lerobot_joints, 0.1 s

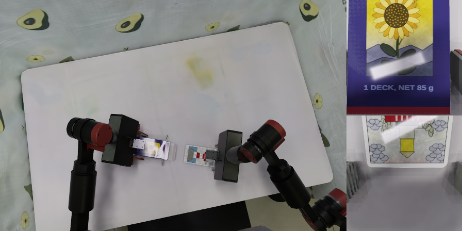R joints 110 -95 -116 -96 10 111 -40, 248 -129 19, 4 11 -99, 94 -34 0, 70. L joints -98 -113 111 -94 -7 107 83, 334 107 22, -15 -41 -90, -94 34 0, 69. Camera 222 24 976, 20 -4 -98, -20 -98 0
{"right_j1.pos": 110.0, "right_j2.pos": -94.7, "right_j3.pos": -115.9, "right_j4.pos": -95.7, "right_j5.pos": 10.0, "right_j6.pos": 110.7, "right_j7.pos": -39.7, "right_grip.pos": 100, "left_j1.pos": -97.6, "left_j2.pos": -113.3, "left_j3.pos": 111.4, "left_j4.pos": -93.6, "left_j5.pos": -7.5, "left_j6.pos": 107.2, "left_j7.pos": 82.8, "left_grip.pos": 99}

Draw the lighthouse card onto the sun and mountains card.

{"right_j1.pos": 110.9, "right_j2.pos": -95.3, "right_j3.pos": -115.3, "right_j4.pos": -97.5, "right_j5.pos": 10.0, "right_j6.pos": 113.5, "right_j7.pos": -39.5, "right_grip.pos": 99, "left_j1.pos": -98.5, "left_j2.pos": -113.8, "left_j3.pos": 111.4, "left_j4.pos": -95.2, "left_j5.pos": -7.5, "left_j6.pos": 109.8, "left_j7.pos": 82.0, "left_grip.pos": 100}
